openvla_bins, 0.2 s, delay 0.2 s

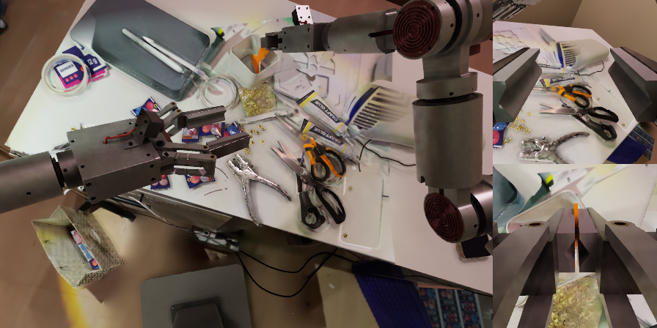R 48 -256 630, -41 -31 86, 91 -20 37, 2. L -23 -54 432, 83 -29 48, 54 65 -53, 53. Camera 640, 16 -26 -95

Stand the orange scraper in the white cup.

128 128 128 129 128 129 69 128 128 128 128 128 128 168
